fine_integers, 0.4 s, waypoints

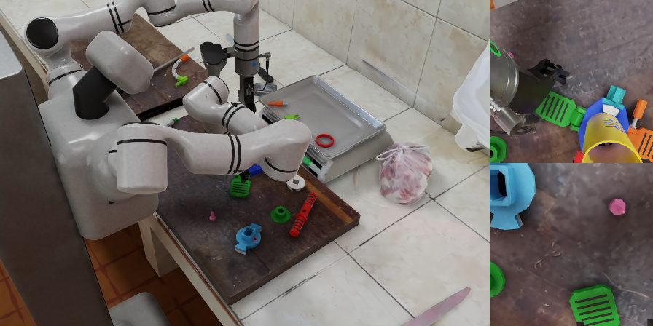R 285 -56 104, 27 16 -95, -52 85 -1, 61. L 366 -8 215, 0 -3 -100, 35 94 -3, 62. Camera -221 -833 1010, 42 60 -68, 82 -58 0
28545,-5555,10366,-7722,27260,1126,6089,36634,-791,21466,5521,30904,-473,6200

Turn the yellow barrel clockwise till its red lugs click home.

28542,-5547,10361,-7736,27261,1141,6197,36755,-300,21294,2411,31241,-240,6200
